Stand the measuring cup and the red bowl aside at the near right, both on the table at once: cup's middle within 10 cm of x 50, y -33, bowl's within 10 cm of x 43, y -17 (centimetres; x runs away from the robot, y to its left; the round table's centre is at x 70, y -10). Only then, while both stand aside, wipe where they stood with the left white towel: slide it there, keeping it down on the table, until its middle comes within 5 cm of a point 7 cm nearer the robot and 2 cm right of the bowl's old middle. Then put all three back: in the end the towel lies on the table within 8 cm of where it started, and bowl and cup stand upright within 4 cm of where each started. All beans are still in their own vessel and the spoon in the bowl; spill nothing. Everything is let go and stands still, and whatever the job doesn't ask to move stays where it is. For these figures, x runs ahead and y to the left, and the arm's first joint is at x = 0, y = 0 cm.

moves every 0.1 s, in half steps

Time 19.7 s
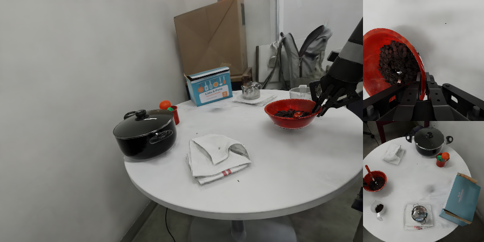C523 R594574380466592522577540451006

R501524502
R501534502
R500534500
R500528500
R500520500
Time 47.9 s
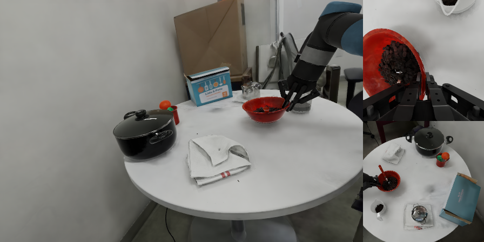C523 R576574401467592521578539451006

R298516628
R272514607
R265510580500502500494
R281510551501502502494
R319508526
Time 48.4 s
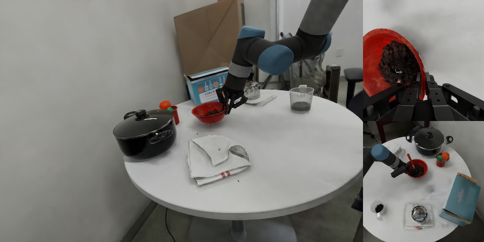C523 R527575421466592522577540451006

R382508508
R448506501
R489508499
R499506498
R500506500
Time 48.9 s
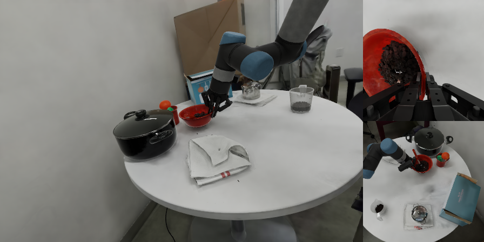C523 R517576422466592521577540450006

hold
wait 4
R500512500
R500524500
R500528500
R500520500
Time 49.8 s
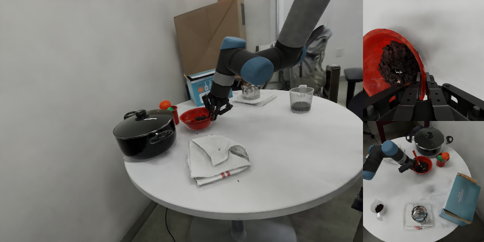C523 R517580422466592521577540450006

R498512501
R498506501
hold
hold
R500502500
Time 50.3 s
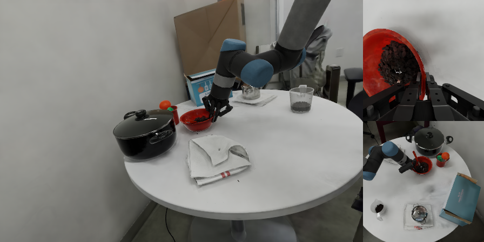C523 R516581422466592521577540450006

R500502500503500501514
R500502500503500501510
R500500500501500502524
R500500500498500501513
R503490497500500500523
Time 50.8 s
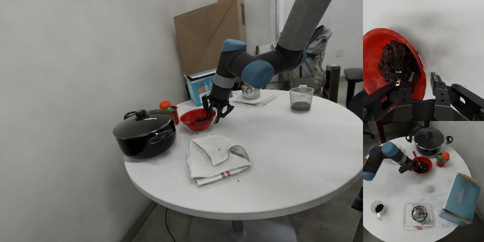C523 R516581422466591522577540450028

R507480496500500500514
R511470494500500500510
R511466496
R513464494
R513464494
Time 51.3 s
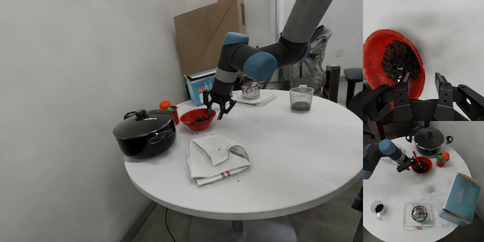C523 R519576420466592521577540450040

R513464494
R511466496
R506476498
R502488499
R500494500
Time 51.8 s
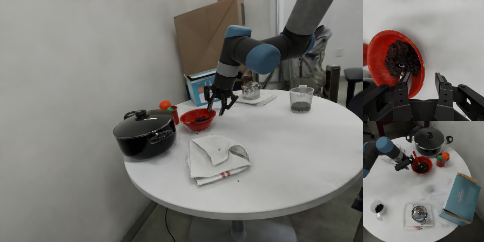C523 R520572420466592521577540450040

R501494502
R501494502
R501494502
R500494500
hold
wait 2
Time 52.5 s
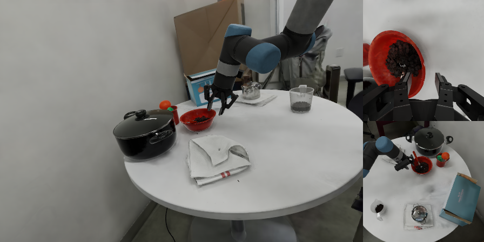C523 R520571420466592521577540450040

hold
R529496509499502498500
R601486529497510491500
R700474548492520482500
R786462546487528475500
R705472525490520484500
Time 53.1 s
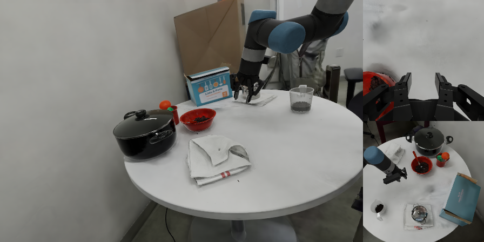C523 R556566427478596520574529439040

R722470501488520483500
R745468474482522483500
R715472473484520484500
R680474458485518488500
R654478450486516490500
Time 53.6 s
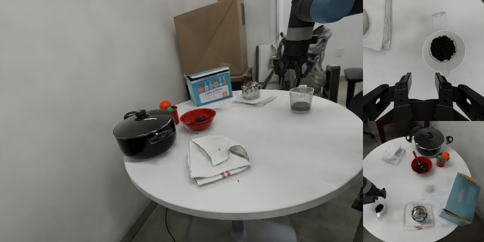C523 R601560421491599511566514427040

R655478447484516491500
R569490472492506496500
R516498492
hold
hold
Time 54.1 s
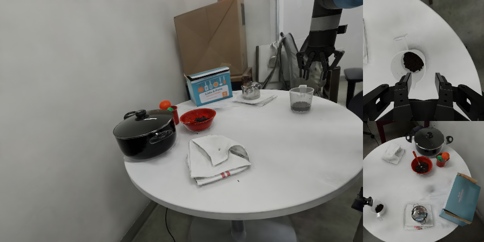C523 R615558416494600507563509423040

hold
R500514500
R500526500
R498534501
R498536501
R497538499
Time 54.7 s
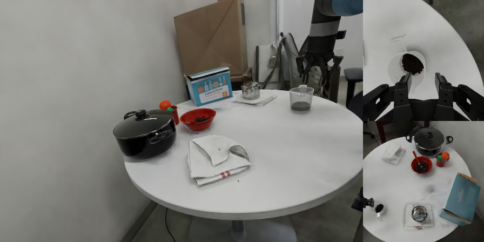C523 R615563417494600507563509423040

R499528498
R499526498
R497530499
R497538499
R497538499
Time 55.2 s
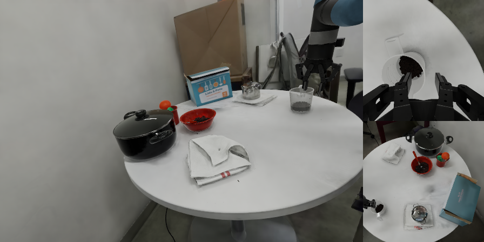C523 R614569417494600507563509423040

R499536498
R499530498
R497526499
R497526499
R497520499500500500494
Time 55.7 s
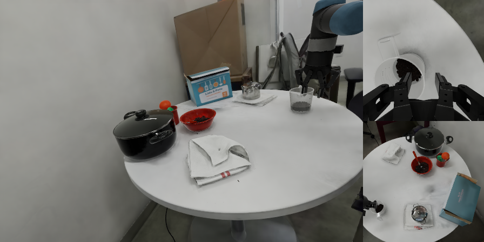C523 R614574417494600507563509423040

R499512498500500500494
R499506498500500500487
R499504498498500501492
R499506498498500501481
R499504498498500501488
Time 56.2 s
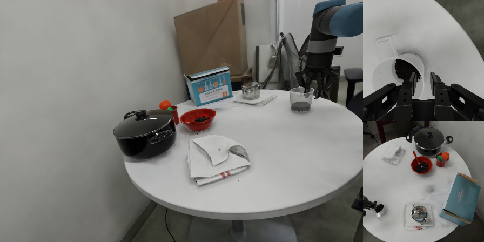C523 R614575417494600507563509423019

R500502500500500500476
R500500500500500500486
R500500500500500500488
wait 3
R500494500
R500490500
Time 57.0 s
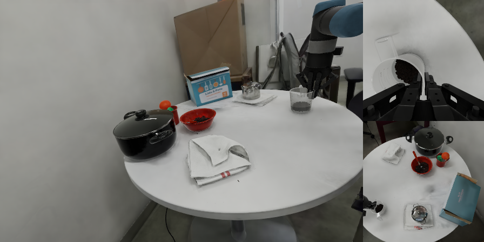C523 R614575417494600506563509423005

R500478500
R499470503
R499462504
R501460504
R501460504
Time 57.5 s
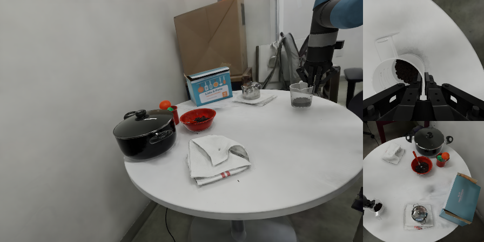C523 R614569416494600506563508423005

R501472504
R499484504
R501492504
R501492504
R501494504
R499494504
R501494504
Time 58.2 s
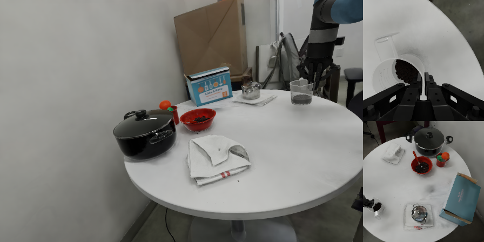C523 R614567416494600506563508423004

R501496502
hold
hold
hold
R475500513
R409498542
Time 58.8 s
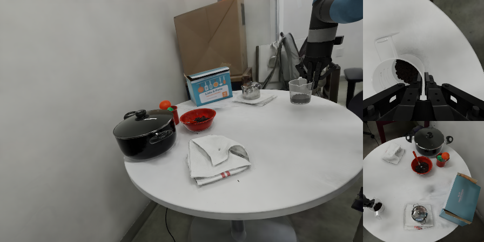C523 R611566418494600507563509423004

R315496571499504498496
R237498577
R200500555500506500496
R219502524
R300504502
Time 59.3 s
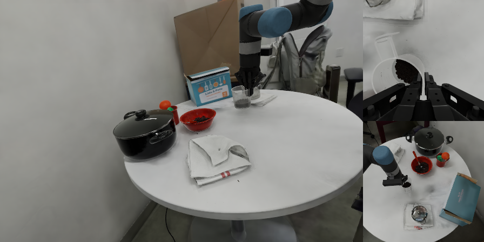C523 R555564431494600508561510421004

R406506496
R478508497
R501510497
R501510497
R501506497
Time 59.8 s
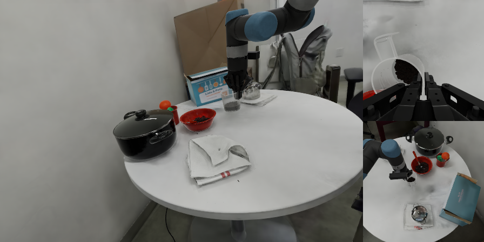C523 R547565430495600507561509421004

hold
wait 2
R500514500
R500526500
R500534500
R501534497
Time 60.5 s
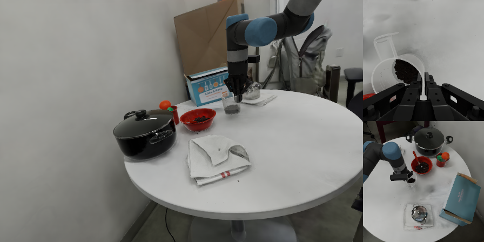C523 R547569430495600507561509421004

R501534497
R499534498
R500522500
R500514500
R500508500
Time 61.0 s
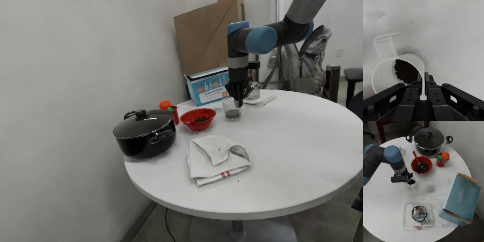C523 R547575430495600507561509421004

R500506500
R500504500
hold
hold
R500502500500502500514
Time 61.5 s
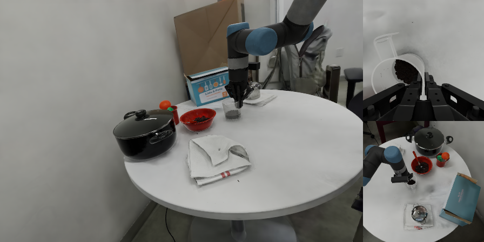C523 R547575430495600507561509421004

R500502500500502500511
R500502500500500500526
R500500500500498500514
R501490497500500500522
R501480497500500500510
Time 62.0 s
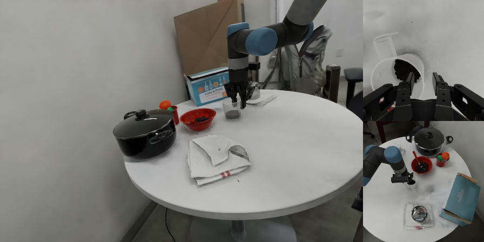C523 R547575430495600507561509421036

R501468497500500500508
R502464499
R502460499
R503458501
R503466501
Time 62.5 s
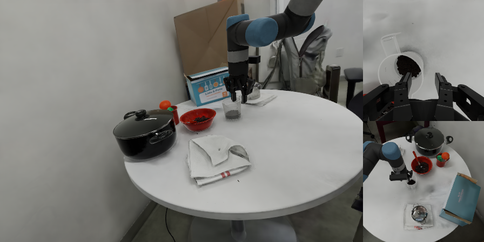C523 R548568429495600506561508421040

R502466499500500500520
R504464499500500500520
R506462498500500500518
R507462496503500501530
R508464493503500501525
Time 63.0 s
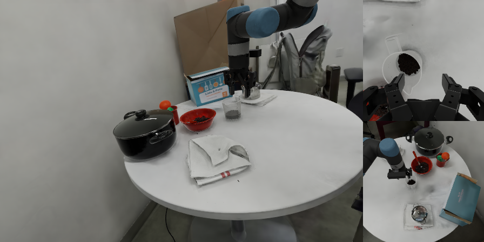C523 R549563428495600506561508421069

R509462490503500501523
R509462490500500500510
R511462490
R511462490
R511462490
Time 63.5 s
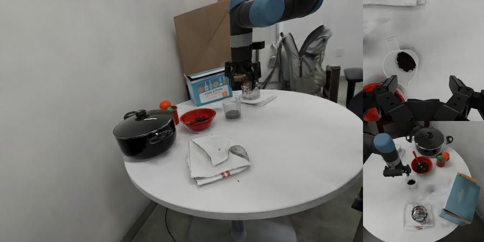C523 R551556426495600506561508421085

R509466490
R505478496
R502488499
R501492502
R500494500
R500494500
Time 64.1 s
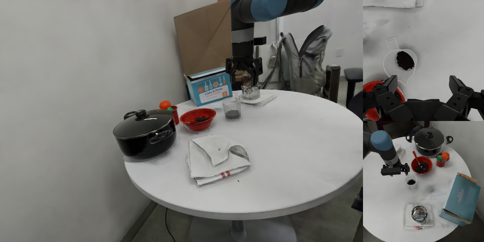C523 R552553425495600506561508421085

R500494500
R501496502
hold
hold
hold
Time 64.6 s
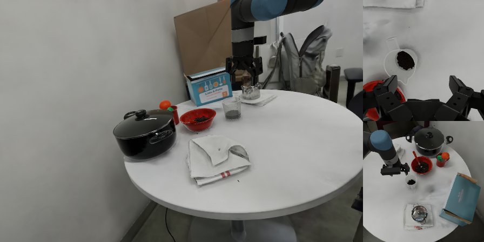C523 R552552425495600506561508421085

hold
hold
hold
hold
hold
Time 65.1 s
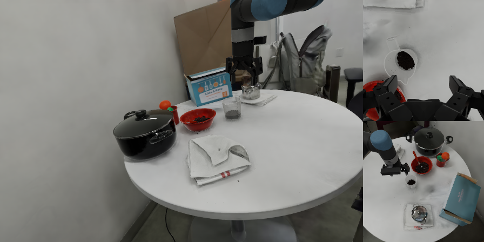C523 R552552425495600506561508421085

hold
hold
hold
hold
hold
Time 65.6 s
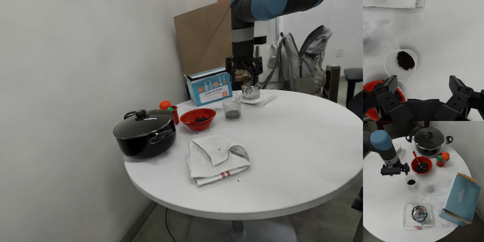C523 R552552425495600506561508421085

done
